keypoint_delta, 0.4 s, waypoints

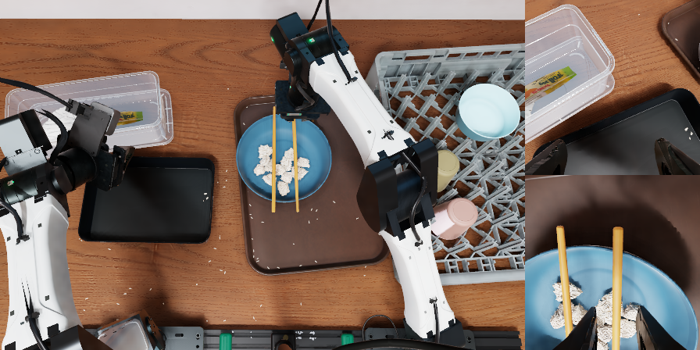R 68 810 417, -7 100 5, 100 7 2, 22. L -259 713 308, 29 72 63, 91 -1 -41, 53. Camera 914, 0 94 34, 100 0 0

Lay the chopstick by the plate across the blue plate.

R531452466490493531489496536 L500501500497498502505499498
